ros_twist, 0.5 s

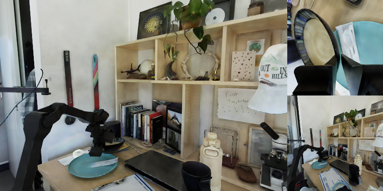R 413 237 105, 41 30 -86, -63 -59 -51, 6. Camera 17 -568 507, 65 75 -11, 76 -65 0

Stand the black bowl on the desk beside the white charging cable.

twist: {linear: {x: 0.199, y: -0.048, z: -0.056}, angular: {x: 0.08, y: 0.04, z: -0.28}}
gripper: {position: 0.000}
